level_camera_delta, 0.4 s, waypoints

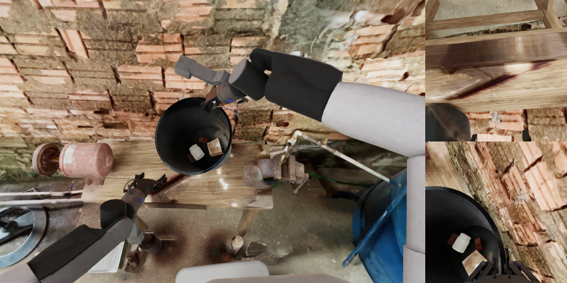R -25 532 493, -40 79 46, 44 -28 85, 6. L -214 744 331, 10 65 76, -99 1 13, 70. Camera 837, 0 84 54, 100 0 0

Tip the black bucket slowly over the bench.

R460472503517486493494 L500500500500500500500
